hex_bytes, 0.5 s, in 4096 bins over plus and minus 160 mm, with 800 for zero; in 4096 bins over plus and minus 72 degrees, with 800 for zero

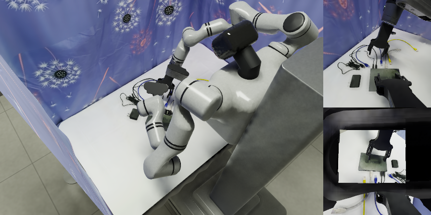R 2 1012 786, -36 91 -21, -91 -29 28, 64. L 9 1006 664, 15 86 49, 96 -1 -28, 65. Camera 1092, 0 82 57, 100 0 0

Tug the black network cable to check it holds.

done
